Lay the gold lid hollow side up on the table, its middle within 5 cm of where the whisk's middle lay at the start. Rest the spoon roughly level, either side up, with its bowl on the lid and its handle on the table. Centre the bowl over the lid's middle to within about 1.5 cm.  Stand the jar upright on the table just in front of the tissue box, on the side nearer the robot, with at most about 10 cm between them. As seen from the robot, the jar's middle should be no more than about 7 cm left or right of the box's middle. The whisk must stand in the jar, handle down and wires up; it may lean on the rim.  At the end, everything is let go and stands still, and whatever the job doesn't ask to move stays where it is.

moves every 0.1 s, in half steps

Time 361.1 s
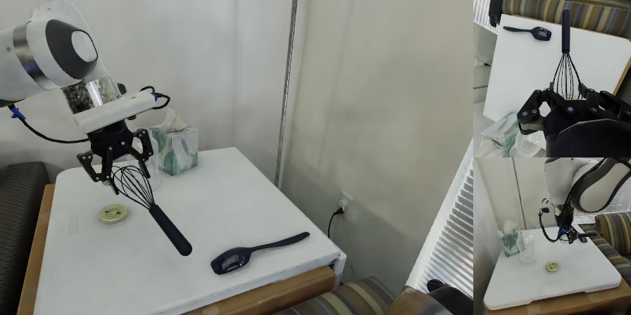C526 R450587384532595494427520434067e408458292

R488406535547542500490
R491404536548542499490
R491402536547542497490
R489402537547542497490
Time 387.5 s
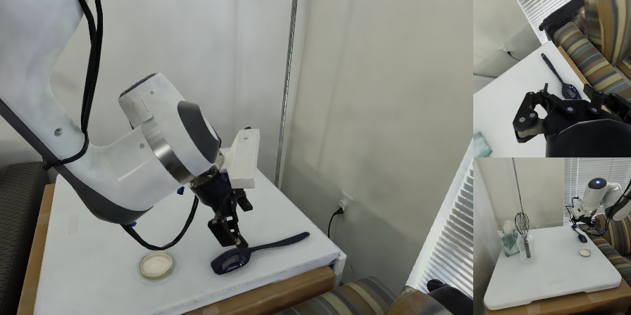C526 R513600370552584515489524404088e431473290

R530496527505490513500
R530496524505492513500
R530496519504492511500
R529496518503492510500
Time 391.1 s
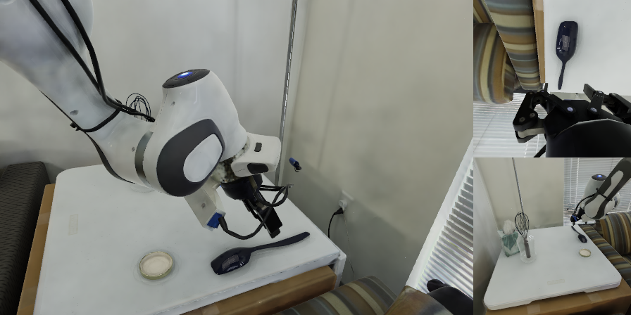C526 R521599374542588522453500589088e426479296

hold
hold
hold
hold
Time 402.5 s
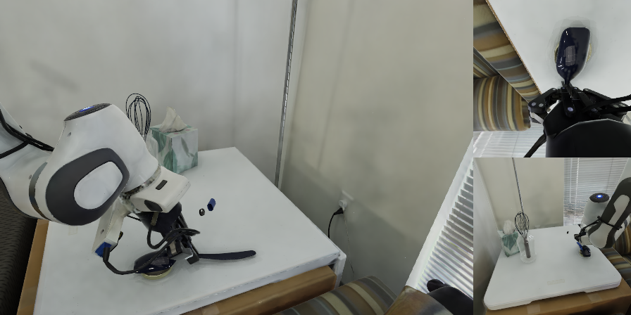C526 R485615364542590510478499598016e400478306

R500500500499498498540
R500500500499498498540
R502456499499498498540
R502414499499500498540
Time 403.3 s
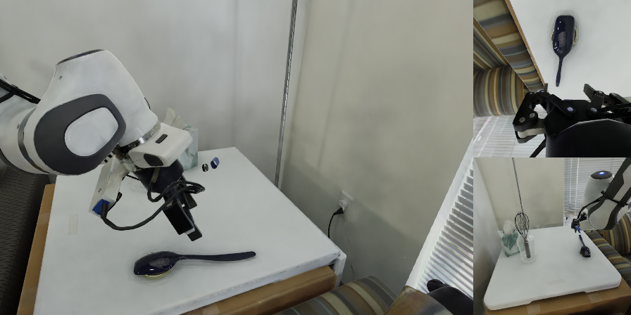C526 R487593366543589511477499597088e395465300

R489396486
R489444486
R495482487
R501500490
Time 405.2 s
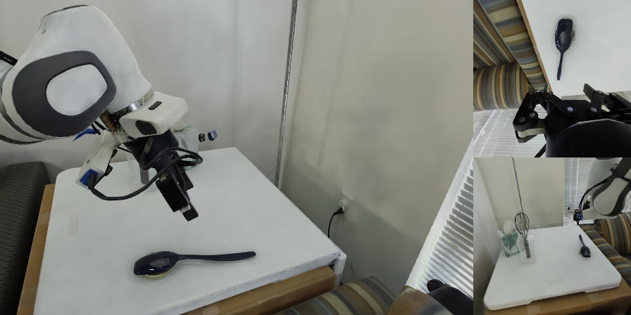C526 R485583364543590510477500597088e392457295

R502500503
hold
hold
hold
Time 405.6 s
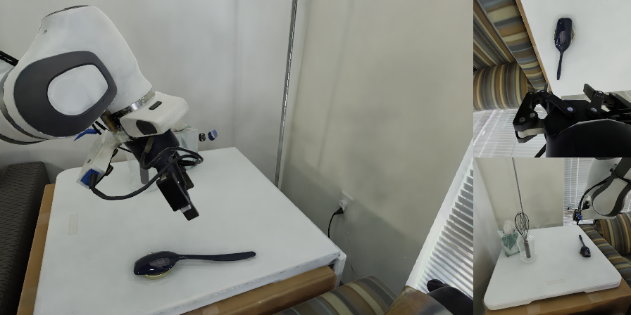C526 R485583364543590510477500597088e392457295

hold
hold
hold
hold
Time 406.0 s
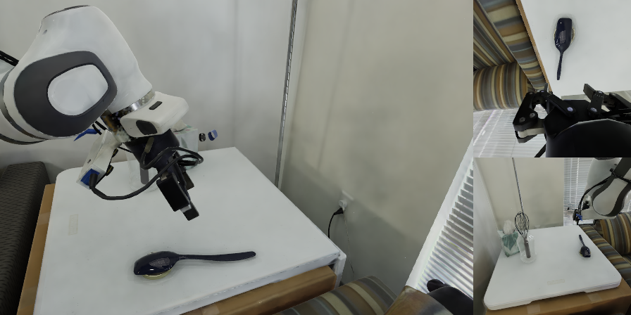C526 R485583364543590510477500597088e392457295

hold
hold
hold
hold
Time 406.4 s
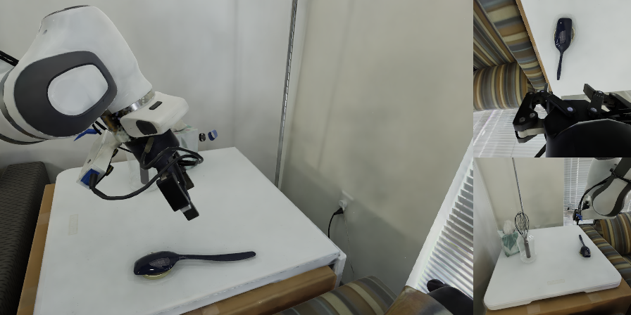C526 R485583364543590510477500597088e392457295

hold
hold
hold
hold
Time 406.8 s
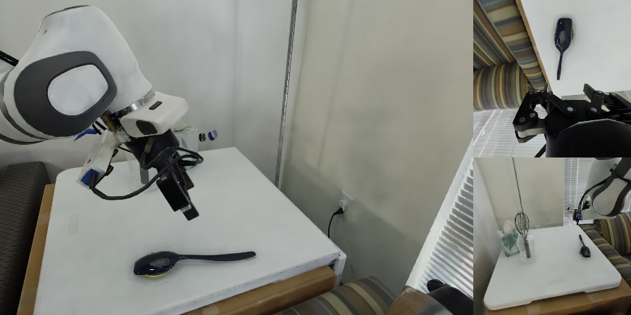C526 R485583364543590510477500597088e392457295

done
